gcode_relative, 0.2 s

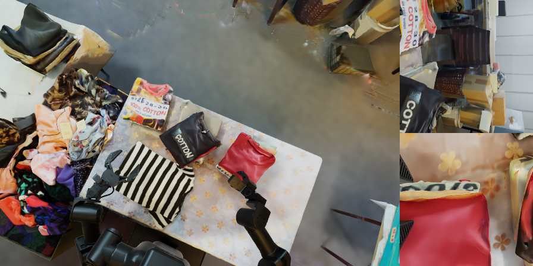R 481 -196 98, 18 30 -94, 96 -28 9, 45. L 378 339 236, 94 -25 -24, -25 -97 0, 108. Camera 464 17 1389, 13 5 -99, 40 -92 0

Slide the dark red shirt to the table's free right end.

T1 G91 G1 X-0.2 Y-0.1 Z-2.0 A0.0 B0.0 C0.0 S45.1
